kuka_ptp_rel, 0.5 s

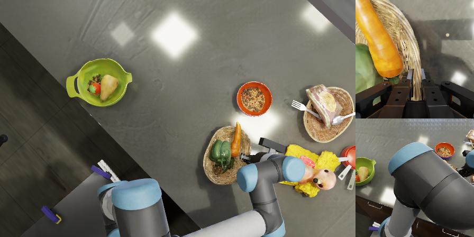R joints -213 -72 103 -104 -80 -59, 510 -120 52, -14 30 -94, 40 -85 -33, 7. Camera 333 63 1367, 9 8 -99, 69 -72 0

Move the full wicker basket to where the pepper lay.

PTP_REL {A1 -0.01, A2 0.16, A3 0.00, A4 -0.12, A5 0.03, A6 -0.02}
GRIP(3.0)
